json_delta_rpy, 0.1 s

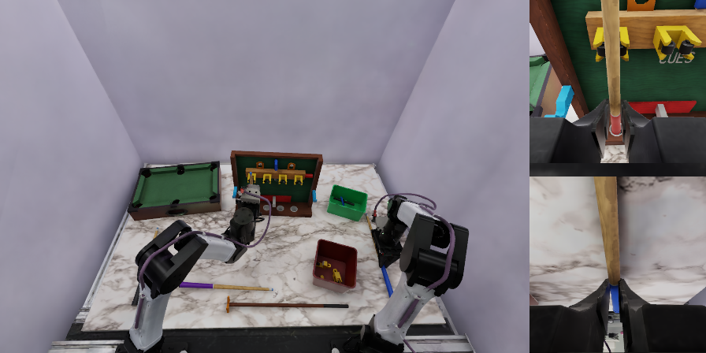R 257 -433 16, -10 0 -100, -6 -100 1, 13. L 472 27 136, 100 -8 5, -8 -100 -1, 13. Camera -96 -5 840, 68 -2 -73, -2 -100 1

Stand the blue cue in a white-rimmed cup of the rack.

{"right": {"position": {"x": -2.4, "y": 1.5, "z": 2.7}, "rotation": {"roll": 0.3, "pitch": 0.5, "yaw": 0.0}, "grip": 0.00}, "left": {"position": {"x": -0.1, "y": -0.4, "z": -0.9}, "rotation": {"roll": 0.2, "pitch": 0.5, "yaw": -0.1}, "grip": 0.00}}
